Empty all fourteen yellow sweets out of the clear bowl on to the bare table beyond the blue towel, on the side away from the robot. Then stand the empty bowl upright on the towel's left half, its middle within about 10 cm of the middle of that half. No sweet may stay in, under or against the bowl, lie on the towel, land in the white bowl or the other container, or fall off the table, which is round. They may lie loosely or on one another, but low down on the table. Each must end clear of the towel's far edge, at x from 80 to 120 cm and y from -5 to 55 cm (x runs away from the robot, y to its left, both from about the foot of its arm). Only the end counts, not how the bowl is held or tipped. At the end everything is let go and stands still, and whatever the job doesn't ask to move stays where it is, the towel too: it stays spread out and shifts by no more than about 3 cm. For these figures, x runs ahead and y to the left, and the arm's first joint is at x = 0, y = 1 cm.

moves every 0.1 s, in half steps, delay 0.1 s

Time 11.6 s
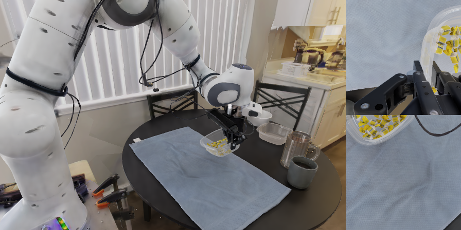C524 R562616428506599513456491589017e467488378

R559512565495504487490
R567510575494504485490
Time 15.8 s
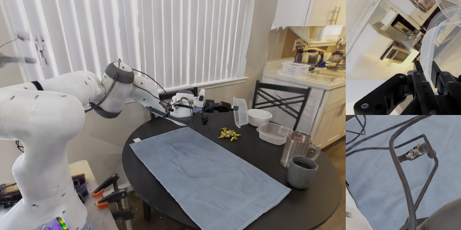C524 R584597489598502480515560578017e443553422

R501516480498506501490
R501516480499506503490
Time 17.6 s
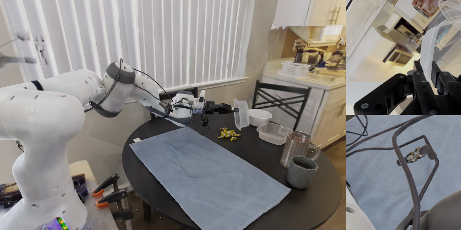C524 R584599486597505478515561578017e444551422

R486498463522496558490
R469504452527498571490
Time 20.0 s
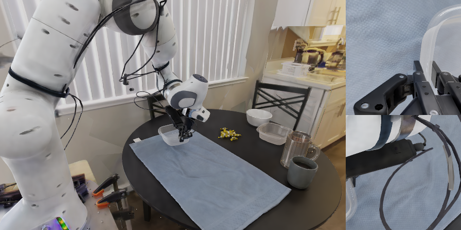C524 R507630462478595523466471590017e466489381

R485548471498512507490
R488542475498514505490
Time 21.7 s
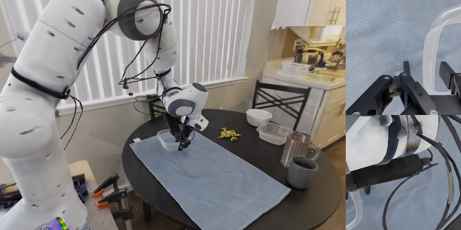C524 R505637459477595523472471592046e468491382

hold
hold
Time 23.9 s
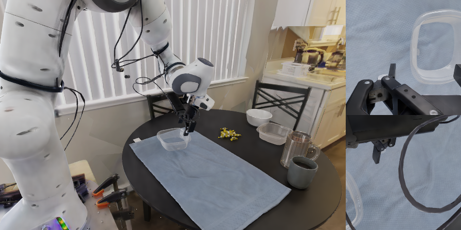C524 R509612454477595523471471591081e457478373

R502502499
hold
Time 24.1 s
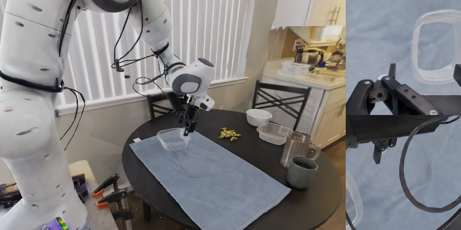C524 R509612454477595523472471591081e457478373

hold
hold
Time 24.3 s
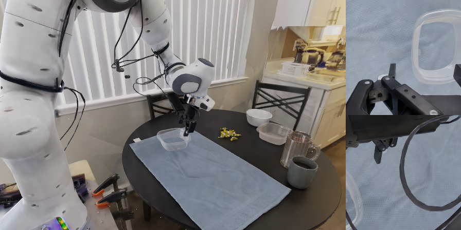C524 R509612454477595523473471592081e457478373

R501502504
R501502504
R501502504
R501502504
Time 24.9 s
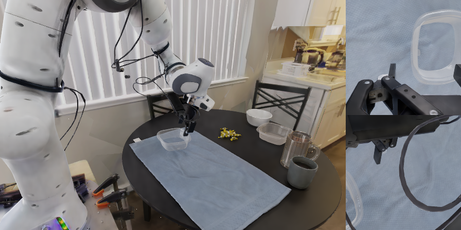C524 R509612454477594523473471592081e457478373

R503502501
R503502501
R503502503
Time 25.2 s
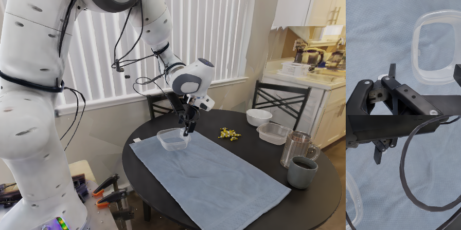C524 R509612454477594523472471592081e457478373

R503500503
R503500503
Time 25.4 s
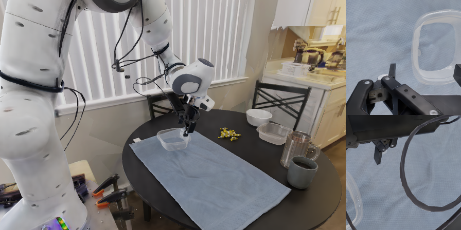C524 R509612454477595523472471592081e457478373

hold
hold
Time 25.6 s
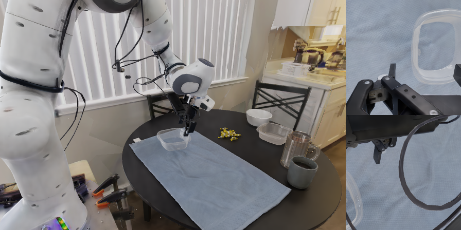C524 R509612454477595523472471592081e457479373

hold
hold
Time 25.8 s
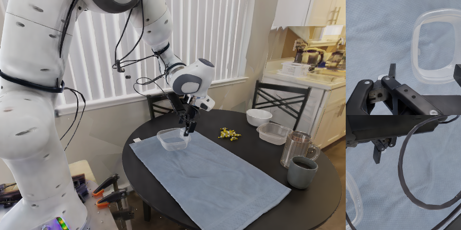C524 R509612454477594523472471592081e457479373

hold
hold
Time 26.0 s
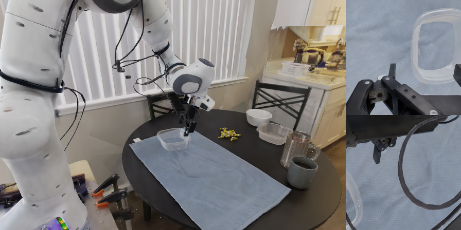C524 R509612454477594523472471592081e457479373

hold
hold
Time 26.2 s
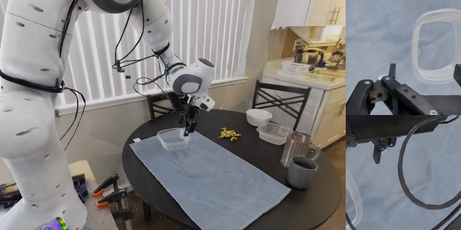C524 R509612454477594523472471592081e457479373

hold
hold
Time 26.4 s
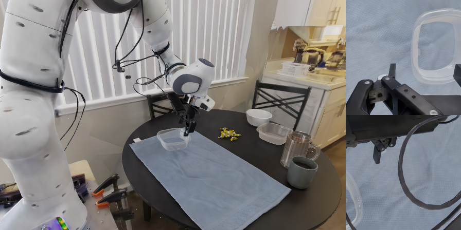C524 R509612454477594523472471592081e457479373

hold
hold
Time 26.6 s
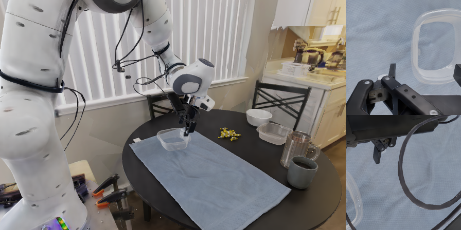C524 R509612454477594523472471592081e457479373

hold
hold
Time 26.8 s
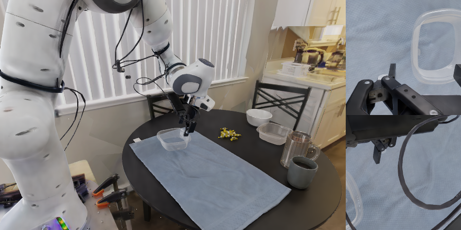C524 R509612454477594523472471592081e457479373

done
